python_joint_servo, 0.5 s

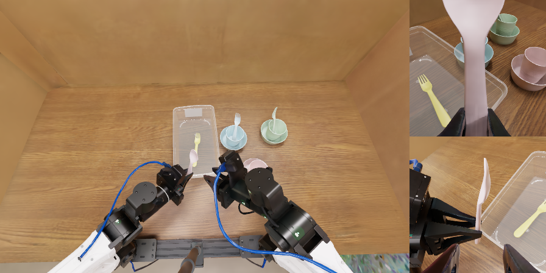R joints 36 43 48 -34 -14 13, 202 -51 273, 54 69 -49, 64 -71 -30, 35. L joints -42 49 25 3 2 -2, 229 23 191, 65 -67 -37, -70 -71 6, 17. Camera 67 -33 814, 43 0 -90, -3 -100 -1
right.servo_j([0.633, 0.756, 0.839, -0.601, -0.246, 0.221])
right.gripper.move(0.035)
left.servo_j([-0.734, 0.849, 0.434, 0.053, 0.036, -0.043])
left.gripper.move(0.017)

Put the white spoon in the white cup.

right.servo_j([0.663, 0.773, 0.814, -0.533, -0.195, 0.277])
right.gripper.move(0.036)
left.servo_j([-0.661, 0.886, 0.394, 0.179, 0.185, 0.070])
left.gripper.move(0.000)
